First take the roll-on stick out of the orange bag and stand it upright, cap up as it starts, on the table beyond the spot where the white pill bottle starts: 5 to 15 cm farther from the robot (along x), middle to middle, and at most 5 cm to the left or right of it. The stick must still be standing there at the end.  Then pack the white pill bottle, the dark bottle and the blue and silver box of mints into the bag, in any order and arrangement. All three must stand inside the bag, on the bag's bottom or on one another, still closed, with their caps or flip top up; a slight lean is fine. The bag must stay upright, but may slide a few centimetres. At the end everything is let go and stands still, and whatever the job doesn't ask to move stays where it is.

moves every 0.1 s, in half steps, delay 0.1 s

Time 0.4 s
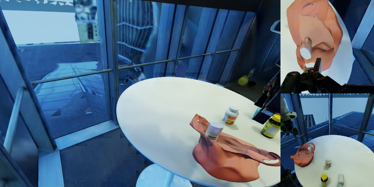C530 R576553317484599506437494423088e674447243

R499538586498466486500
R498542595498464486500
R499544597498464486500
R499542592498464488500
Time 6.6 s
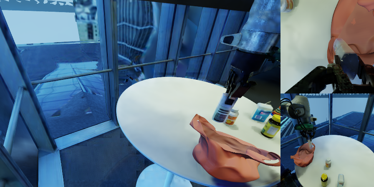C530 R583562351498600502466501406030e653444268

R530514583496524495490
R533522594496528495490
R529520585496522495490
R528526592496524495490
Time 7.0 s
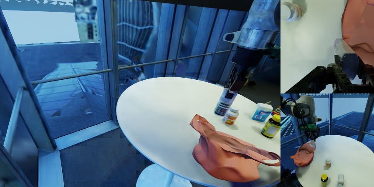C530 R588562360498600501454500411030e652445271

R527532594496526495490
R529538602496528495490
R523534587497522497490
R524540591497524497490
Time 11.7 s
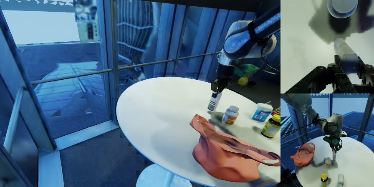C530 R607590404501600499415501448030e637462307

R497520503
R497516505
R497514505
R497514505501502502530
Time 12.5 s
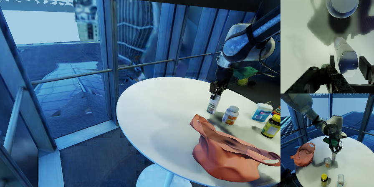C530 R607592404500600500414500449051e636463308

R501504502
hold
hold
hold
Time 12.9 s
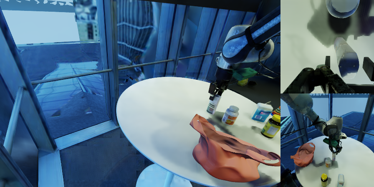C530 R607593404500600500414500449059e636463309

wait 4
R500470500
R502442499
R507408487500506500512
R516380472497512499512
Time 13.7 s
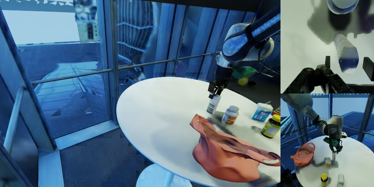C530 R606590406499600501414500448061e637462308

R537398443495528497518
R552428419495540497510
R562470401496546495515
R560500396496544495507
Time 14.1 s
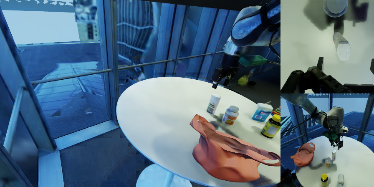C530 R609577403497600501409498459081e641457301

R550512403496538495506
R533510429501526496500
R528506441501522496500
R524502451503520497500
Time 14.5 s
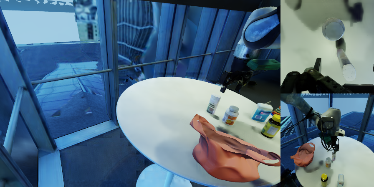C530 R615578393499600499403498475087e644453295

R524500455503518497500
R522498457503516497500
R521496460501516497500
R520496462501514497500
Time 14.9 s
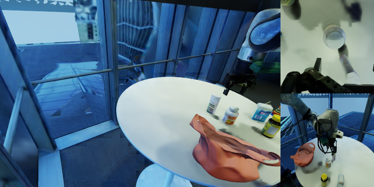C530 R617579389499600499401498483087e646451292

R518496463501514497500
R518498465503514497500
R515498468503510497500
R511496474503508497500
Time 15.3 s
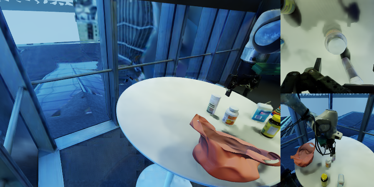C530 R619580386499600499401498488087e647450291

R508494479501504497500
R507494481
R507494483
R507496483
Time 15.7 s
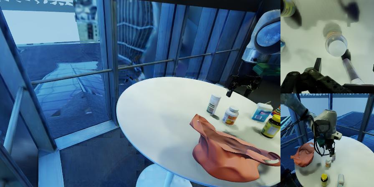C530 R619580385499600499401499490087e647450290

R505496484
R505496488
R502496493
hold
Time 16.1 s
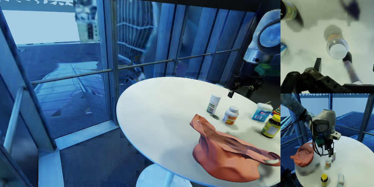C530 R620579383500600500400500491087e648449288

hold
R501502504
R499502504
R499502504
R499502504
R499502504
R499502504
R499502504
R499502504
R504526511500500500491
R506548519500500500491
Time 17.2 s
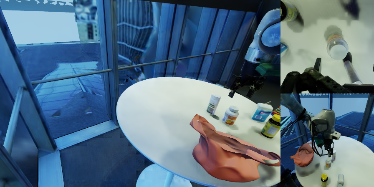C530 R620579383500600500400500491086e648449288

R508578519499500498485
R509598514498500501492
R505582511498500501495
R503568503
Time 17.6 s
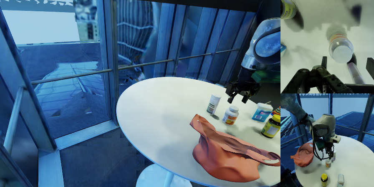C530 R621586384501600501400501491069e645451292

R500550500
R496530499
R493516498498500507500
R495508497498500507460
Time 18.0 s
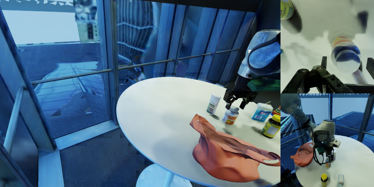C530 R622595385503600501400503492070e642454297

R496504499498498507460
R496504499497498505460
R496504499497498505460
R496502499499500504460
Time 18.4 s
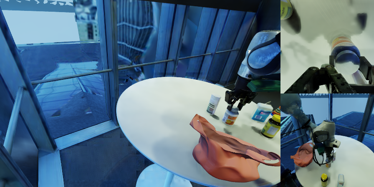C530 R622596384502600500400502491044e642454297

R497502499499500503460
R497504499499500503460
R497504499500500500460
R497504499
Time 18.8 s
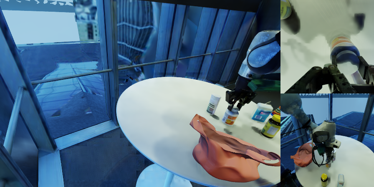C530 R622595385500600500400500491040e642454297

R497504497
R497504497
R497504497
R499482498
R499460498
R490422482500504500490
R481384464499508498490
R470376442497514499490
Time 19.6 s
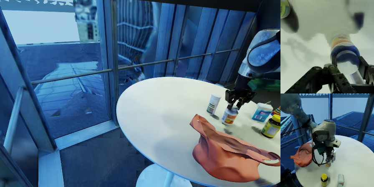C530 R620593385499600501400499491040e643453296

R466382423499518498490
R468402409499520498490
R483432419499518498490
R482446415497518497490
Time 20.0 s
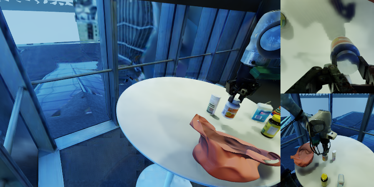C530 R613580378499600501400499499040e648448285

R480452414497520497490
R474450408499522496490
R480454422499518496490
R477454419501518496490
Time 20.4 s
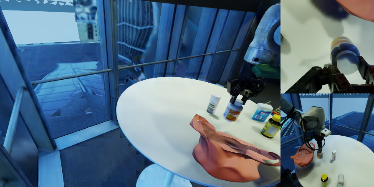C530 R607576367498600500400498507040e651446278

R478454417499518496490
R474456410501520496490
R480460422501518496490
R480462420501518496490
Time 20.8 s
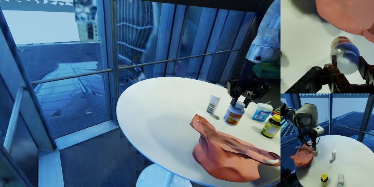C530 R600572357498600500401499515040e654444271

R479462419501520496490
R476464415501520496490
R483466424501518497490
R485468431501516497490
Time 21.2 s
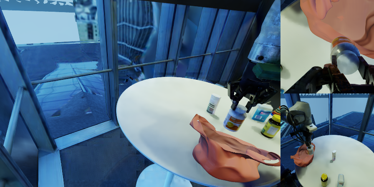C530 R594570347499600500403499523040e657444266

R491472438499516498490
R494474445499514498490
R495476449499514498490
R495478456499512498490
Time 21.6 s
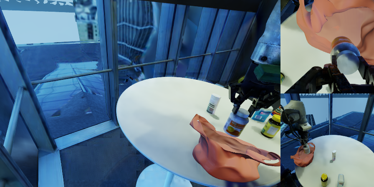C530 R590569340499600501404499528040e659444262

R498478461497510499490
R500478465497510499490
R501478468497510499490
R501478468497510499490
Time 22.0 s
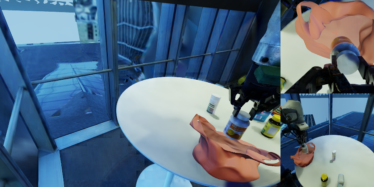C530 R588569336500600501405499531040e660444261

R500478466497508499490
R503478470497508499490
R505478475497506499490
R509480481497506499490
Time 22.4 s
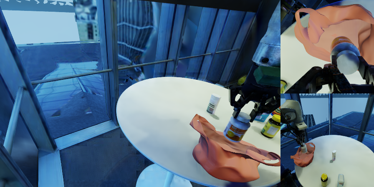C530 R587568333500600501406500533040e660444260

R510480484
R510480484
R510480484
R509482487
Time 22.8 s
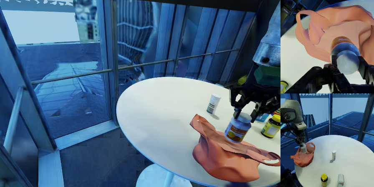C530 R587568333500600500406500534040e660444260

R506486492
R505492496
R504500499
R503504501
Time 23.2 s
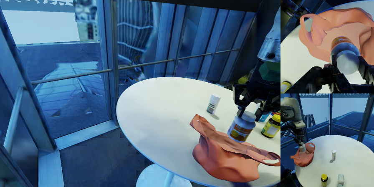C530 R588565331500600500406500535040e663444257

R501506502
R499504503
R497502503
R497502503
R497502503
R497502505
R497502505
R497502505
R494522506
R488540510
R488566510
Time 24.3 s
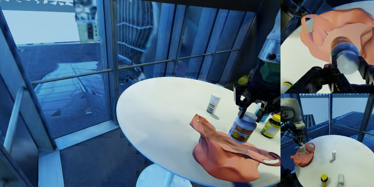C530 R588566331500600499407501536040e662444258

R490586507
R497598505
R501598502
R500572500
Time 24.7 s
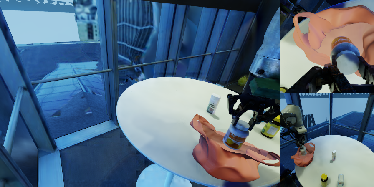C530 R588577332501600499407501536040e656444263

R506560500
R509548501
R513544500
R515540500
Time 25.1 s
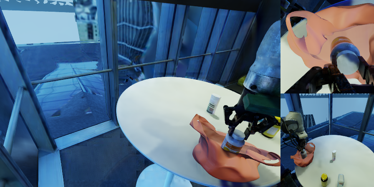C530 R589586331502600499407502536040e651445269

R513534500
R510528499
R508524500
R508522500
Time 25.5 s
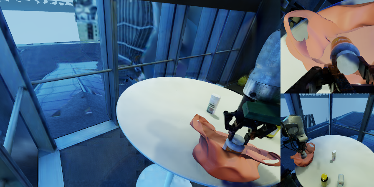C530 R590591331502600499407502536040e649445271

R508522500
R508522500
R506518500
R505512503
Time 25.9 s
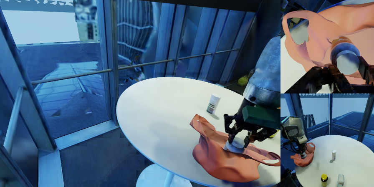C530 R591594330502600499407502537040e647445272

R503508503
R503504503
R503502503
R503502503
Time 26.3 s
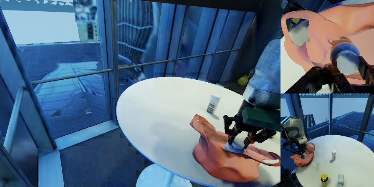C530 R591595330502600499407502536040e646446273

R503502503
R505502503
R503500503
hold
